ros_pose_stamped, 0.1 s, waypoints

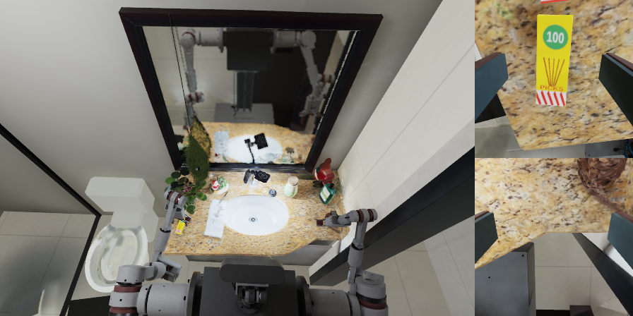R 393 -409 133, 24 2 -97, 0 -100 -2, 78. L 406 354 46, -5 1 -100, -15 -99 0, 69. Camera -84 33 1395, 57 2 -82, 4 -100 1
right_pose: {position: {x: 0.3933, y: -0.4085, z: 0.1330}, orientation: {x: -0.993, y: 0.003, z: -0.121, w: 0.009}}
right_gripper: {position: 0.0782}
left_pose: {position: {x: 0.4057, y: 0.3537, z: 0.0460}, orientation: {x: -0.997, y: 0.075, z: 0.025, w: 0.001}}
left_gripper: {position: 0.0691}

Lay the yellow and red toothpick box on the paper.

right_pose: {position: {x: 0.3933, y: -0.4104, z: 0.1312}, orientation: {x: -0.993, y: 0.003, z: -0.121, w: 0.009}}
left_pose: {position: {x: 0.4038, y: 0.3537, z: 0.0400}, orientation: {x: -0.997, y: 0.076, z: 0.025, w: 0.000}}
left_gripper: {position: 0.0635}
